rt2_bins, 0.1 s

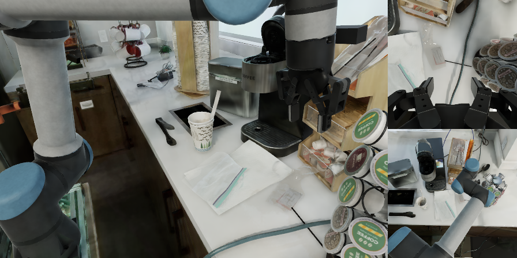R 571 -254 258, 8 -7 -99, 4 -100 8, 58. Camera 208 -551 488, 34 81 -48, 90 -42 -8

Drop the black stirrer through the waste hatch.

0 128 128 127 128 128 129 81
